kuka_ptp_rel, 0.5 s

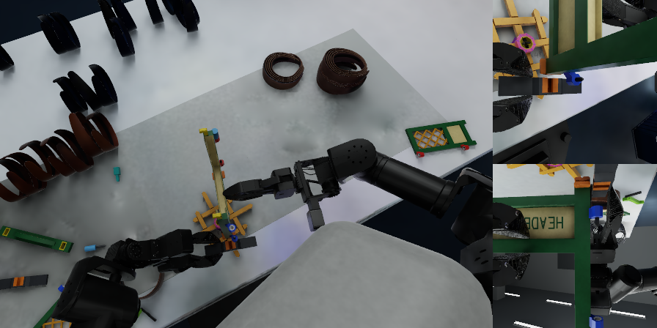R joints -14 -45 37 -88 68 -47 -27, 370 -30 170, 26 97 0, 0 0 100, 20. L joints -10 47 -38 -117 -3 21 -67, 277 49 77, -18 -67 -72, -96 27 -1, 26. Camera 165 21 872, 34 -17 -93, -44 -90 0

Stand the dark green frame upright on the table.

R: PTP_REL {A1 -0.01, A2 -0.02, A3 0.02, A4 -0.03, A5 -0.07, A6 0.03, A7 0.06}
R: GRIP(0.0)
L: PTP_REL {A1 -1.69, A2 -1.25, A3 -0.47, A4 1.60, A5 -0.18, A6 0.08, A7 -0.94}
L: GRIP(0.0)
